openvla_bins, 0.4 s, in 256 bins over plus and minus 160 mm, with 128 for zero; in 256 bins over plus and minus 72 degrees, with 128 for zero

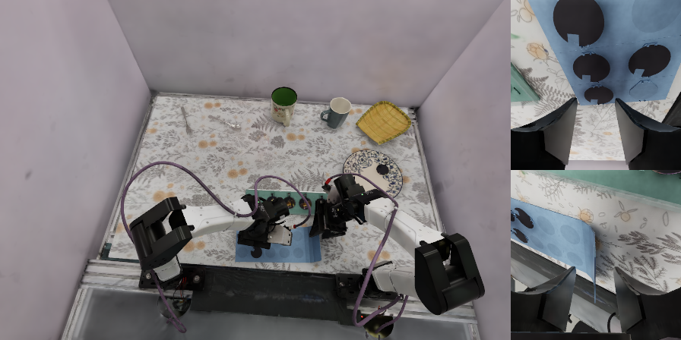R 204 206 905, -46 40 79, 89 22 41, 46. L -28 210 920, 4 44 90, -17 89 -43, 48. Camera 937, 0 -47 -88

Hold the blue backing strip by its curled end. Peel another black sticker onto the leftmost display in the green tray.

128 128 128 128 128 128 73 126 132 133 126 125 129 135
